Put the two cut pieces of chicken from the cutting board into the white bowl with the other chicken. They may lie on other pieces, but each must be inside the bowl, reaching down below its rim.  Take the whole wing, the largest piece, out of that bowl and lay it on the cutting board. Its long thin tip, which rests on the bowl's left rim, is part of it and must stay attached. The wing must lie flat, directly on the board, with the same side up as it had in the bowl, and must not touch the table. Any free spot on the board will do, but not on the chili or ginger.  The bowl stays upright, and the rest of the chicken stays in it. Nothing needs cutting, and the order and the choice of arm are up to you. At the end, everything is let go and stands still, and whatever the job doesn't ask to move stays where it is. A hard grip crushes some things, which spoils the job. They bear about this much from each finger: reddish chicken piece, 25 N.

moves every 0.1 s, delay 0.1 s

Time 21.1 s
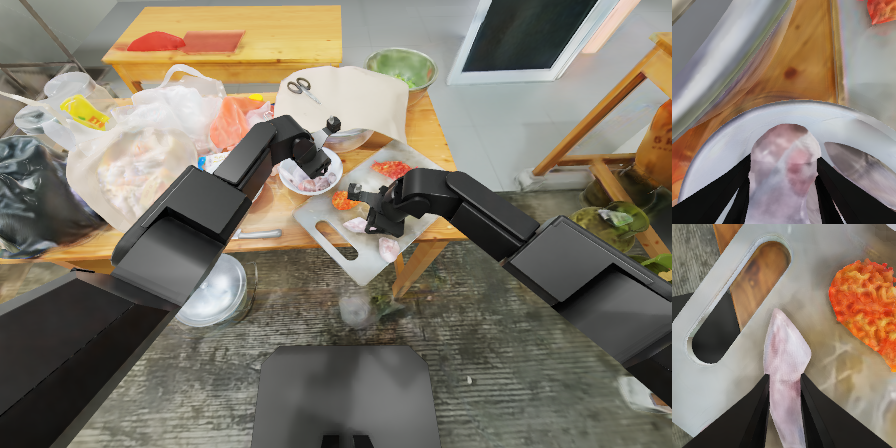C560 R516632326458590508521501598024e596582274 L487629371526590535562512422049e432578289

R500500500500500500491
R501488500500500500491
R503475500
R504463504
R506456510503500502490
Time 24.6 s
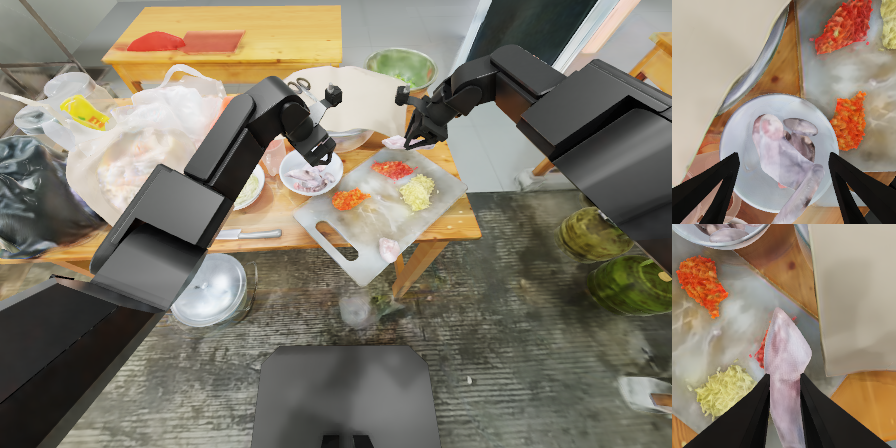C560 R542612373456590509518499598023e587546305 L486605363528591531563508423078e426578286

R505498509 L496499496
R503500504 L493504494499497500500e487496498
R503503500 L489504495499495500500e484494498
R501503498 L486503495500497503500
R501503498 L492500495500497501500
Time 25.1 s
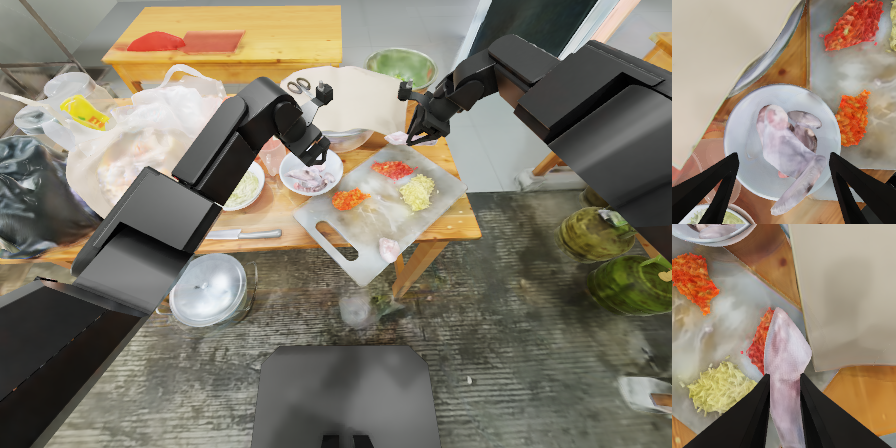C560 R543611376457590509518499598023e584542307 L483605362527591533569506428078e422577285

R500502499 L497501495
R499502499 L498504495e492496499
R500502499 L496505497e492495500
R500502499 L496503498
L499502498
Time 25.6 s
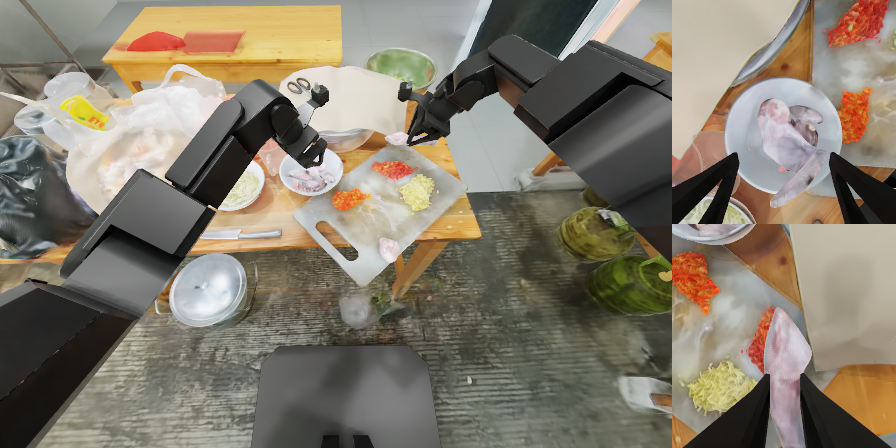C560 R543611376457590509518499598023e584542307 L482605360526591533570505429078e420577285

L500502498
hold
hold
hold
hold
hold
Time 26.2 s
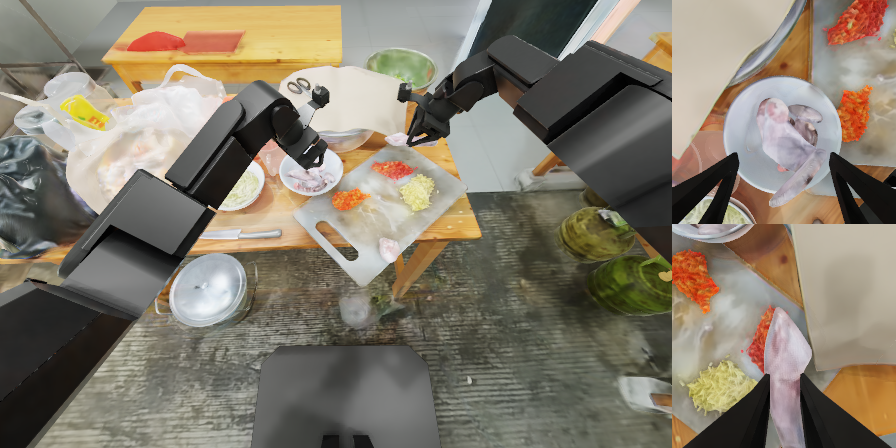C560 R543611376457590509518499598023e584542308 L482605360526591533569506428078e419577285

hold
hold
L500504505497494499491
L501508510493488497491
L504513512491485496490
L507513514491484495500e517496513
